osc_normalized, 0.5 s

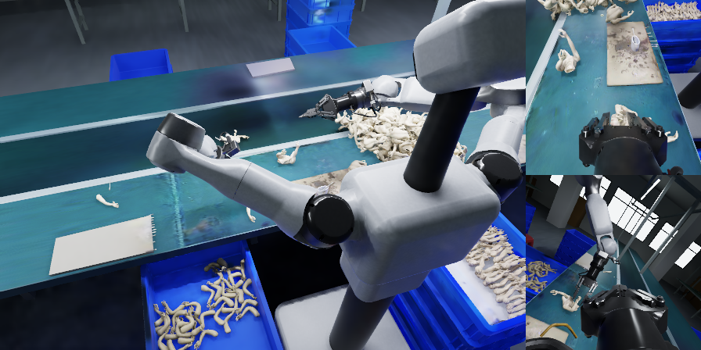R 509 53 308, 8 97 -22, 84 5 54, 0. L 467 236 49, 3 -59 -81, -100 1 -4, 33. Camera -370 440 981, 68 -19 -71, -28 -96 0

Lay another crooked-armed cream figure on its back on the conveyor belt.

[0.083, 0.092, 0.032, 0.048, 0.036, -0.128, 1.00, -0.002, 0.000, 0.000, 0.003, 0.005, -0.001, 1.00]
